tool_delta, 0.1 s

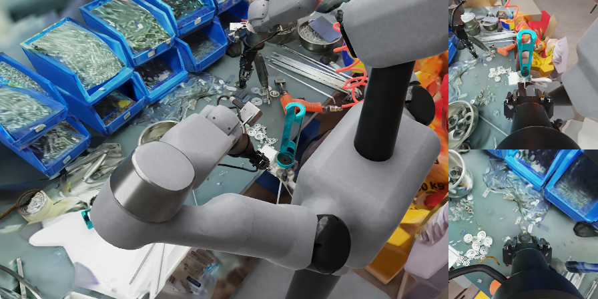R 59 963 1098, -20 98 0, 0 0 100, 47. L 98 852 652, 39 85 36, 68 0 -74, 54. Camera 1016, 0 78 63, 100 0 0

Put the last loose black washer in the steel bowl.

R522473497500503500484 L500500500500500500501
